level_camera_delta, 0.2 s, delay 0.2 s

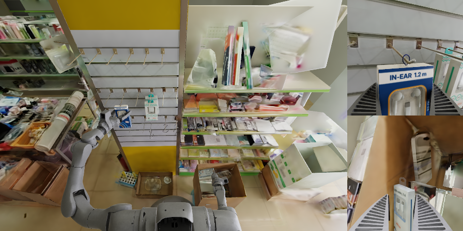R 408 1475 627, 15 71 69, 23 65 -73, 52. L -368 774 802, 30 21 93, 95 -7 -29, 102. Camera 2311, 0 72 70, 100 0 0

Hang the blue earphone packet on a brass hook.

R500500500500500500502 L499498517506500500494
